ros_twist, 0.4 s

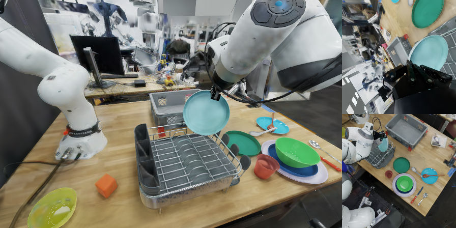R 606 263 316, 68 -23 -70, -54 48 -69, 3. Camera 170 565 528, 81 -24 -54, -27 -96 2

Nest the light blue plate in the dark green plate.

twist: {linear: {x: -0.009, y: -0.124, z: -0.029}, angular: {x: 0.33, y: 0.35, z: -0.49}}
gripper: {position: 0.000}
